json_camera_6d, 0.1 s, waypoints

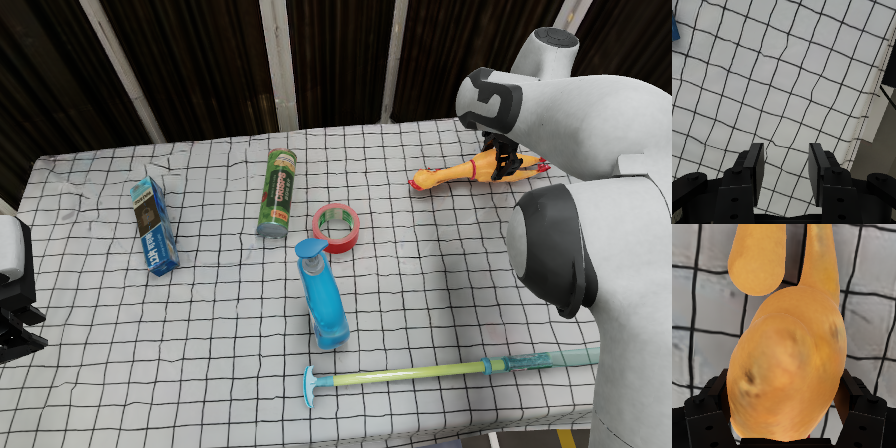R 349 -136 983, -1 50 87, 19 85 -49, 57. L -380 131 546, 0 50 87, 39 80 -46, 28. Camera 851, 0 -50 -87
{"right": {"position": [0.349, -0.136, 0.983], "rotation": [0.982, -0.160, 0.099, 0.188, 0.853, -0.487], "gripper": 0.057}, "left": {"position": [-0.380, 0.131, 0.546], "rotation": [0.922, -0.336, 0.191, 0.386, 0.799, -0.460], "gripper": 0.028}}

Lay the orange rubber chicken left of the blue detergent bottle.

{"right": {"position": [0.289, -0.147, 0.943], "rotation": [0.997, -0.066, 0.038, 0.076, 0.862, -0.501], "gripper": 0.018}, "left": {"position": [-0.380, 0.131, 0.547], "rotation": [0.923, -0.335, 0.191, 0.386, 0.799, -0.460], "gripper": 0.028}}
